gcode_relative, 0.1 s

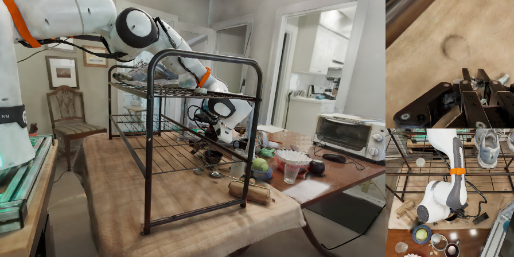R 646 154 31, -36 53 -77, 82 58 1, 17. Camera 201 -661 358, 45 86 -23, 89 -45 7

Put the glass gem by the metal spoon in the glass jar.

G91 G1 X2.4 Y-2.9 Z6.4 A-0.1 B-0.4 C0.8 S0.0
